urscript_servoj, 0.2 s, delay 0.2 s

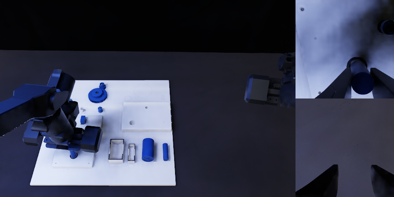R joints -8 67 57 -36 1 1, 332 -301 212, 69 -11 -71, -16 -99 0, 27. L joints -6 85 50 -46 0 0, 266 221 56, 15 -2 -99, -11 -99 0, 13. Camera -117 2 705, 65 2 -76, 2 -100 0
servoj([-0.1467, 1.1635, 0.9991, -0.6269, 0.0116, 0.0094]) # right
rq_move(174) # right
servoj([-0.1083, 1.4772, 0.8709, -0.8090, 0.0015, 0.0030]) # left
rq_move(217) # left

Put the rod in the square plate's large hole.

rq_move(171) # right
servoj([-0.1110, 1.4091, 0.7802, -0.7080, -0.0037, 0.0016]) # left
rq_move(255) # left
